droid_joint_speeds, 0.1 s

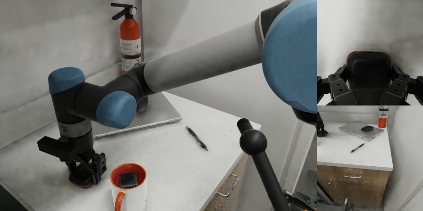R joints -169 -55 84 -119 -90 -93, 650 262 16, 0 0 -100, 97 24 0, 69. Camera 165 543 549, 54 -67 -51, -78 -63 0

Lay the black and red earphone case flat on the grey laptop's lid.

[-0.01, -0.04, -0.06, 0.10, 0.00, -0.01, 0.66]
